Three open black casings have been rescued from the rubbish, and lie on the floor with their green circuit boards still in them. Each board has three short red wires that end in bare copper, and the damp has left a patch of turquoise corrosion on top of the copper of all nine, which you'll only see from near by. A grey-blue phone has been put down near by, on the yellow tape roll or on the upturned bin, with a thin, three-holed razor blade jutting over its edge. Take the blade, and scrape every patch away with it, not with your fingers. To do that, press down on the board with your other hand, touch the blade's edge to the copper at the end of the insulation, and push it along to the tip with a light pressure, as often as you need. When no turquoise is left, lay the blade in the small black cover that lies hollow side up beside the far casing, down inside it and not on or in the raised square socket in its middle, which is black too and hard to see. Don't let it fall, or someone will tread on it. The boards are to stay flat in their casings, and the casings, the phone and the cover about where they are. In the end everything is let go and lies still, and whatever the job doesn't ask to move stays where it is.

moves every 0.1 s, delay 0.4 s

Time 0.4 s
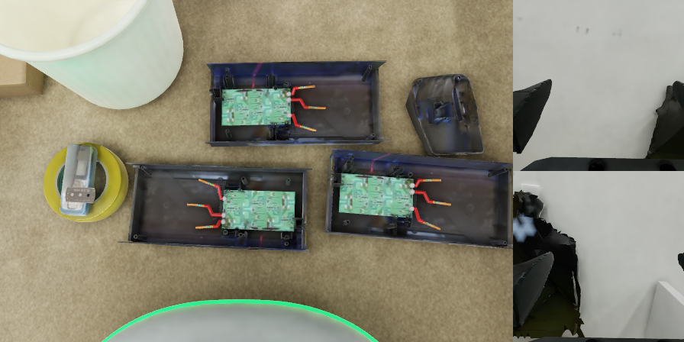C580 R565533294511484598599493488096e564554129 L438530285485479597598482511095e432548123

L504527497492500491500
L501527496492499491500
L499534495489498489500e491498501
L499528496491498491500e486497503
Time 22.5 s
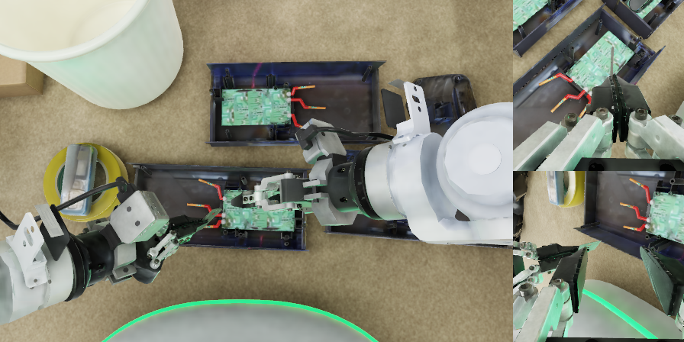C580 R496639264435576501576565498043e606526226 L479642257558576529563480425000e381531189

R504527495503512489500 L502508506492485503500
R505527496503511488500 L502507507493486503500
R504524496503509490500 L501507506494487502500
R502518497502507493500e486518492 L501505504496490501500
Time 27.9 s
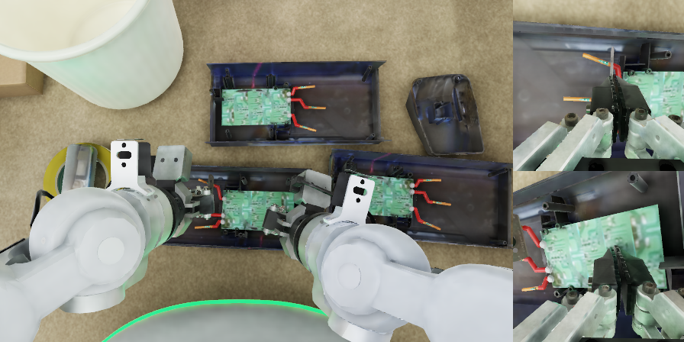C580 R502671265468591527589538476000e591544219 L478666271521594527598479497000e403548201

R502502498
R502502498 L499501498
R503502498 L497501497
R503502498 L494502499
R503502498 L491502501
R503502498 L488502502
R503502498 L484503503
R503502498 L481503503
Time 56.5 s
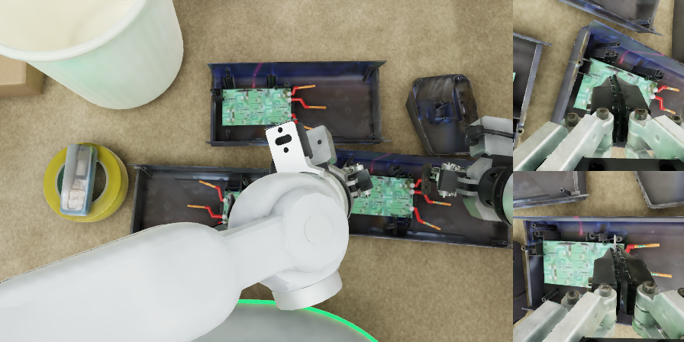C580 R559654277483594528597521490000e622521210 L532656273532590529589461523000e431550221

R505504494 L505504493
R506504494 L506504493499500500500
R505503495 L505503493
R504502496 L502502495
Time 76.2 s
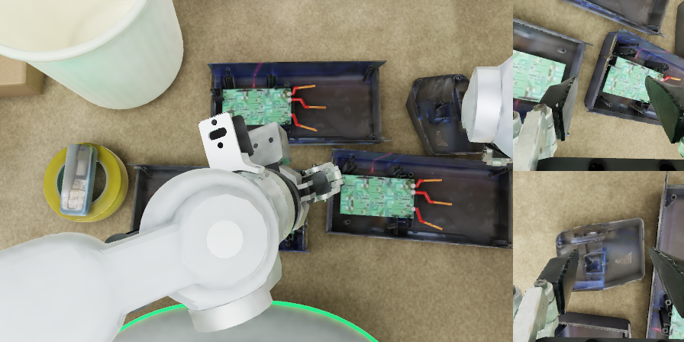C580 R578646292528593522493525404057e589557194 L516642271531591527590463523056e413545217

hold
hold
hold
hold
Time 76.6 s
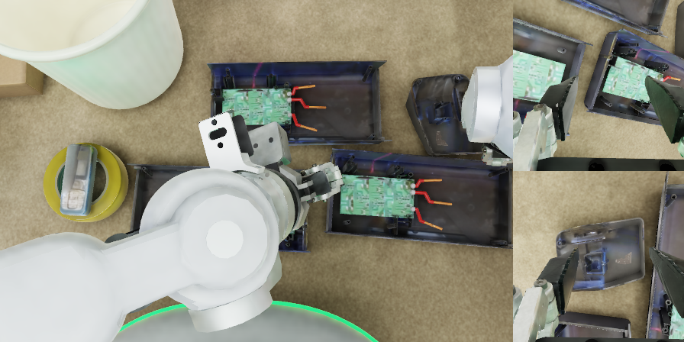C580 R578646292528593522493525404057e589557194 L516642271531591527590463523056e413545217

done
